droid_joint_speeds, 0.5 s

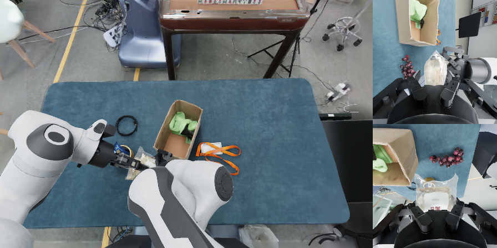R joints 26 -11 20 -151 87 157 27, 348 112 224, 17 64 -75, -97 24 -1, 74. L joints 53 -21 -43 -147 -55 94 8, 353 134 254, -18 -73 -66, -17 -64 75, 75. Camera 250 -20 880, 39 1 -92, 3 -100 0

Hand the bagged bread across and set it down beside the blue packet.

[0.00, 0.00, 0.00, 0.00, 0.00, 0.00, 0.00, 0.13, -0.01, 0.00, -0.01, -0.02, -0.02, 0.02, 0.01, 0.38]
